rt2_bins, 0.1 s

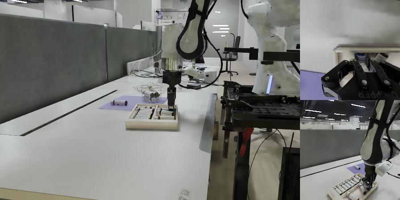R 402 175 18, 0 -1 -100, -11 99 -1, 24. Camera 228 1377 306, 21 -96 -20, -98 -21 0

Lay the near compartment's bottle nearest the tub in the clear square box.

0 128 128 129 128 128 128 255
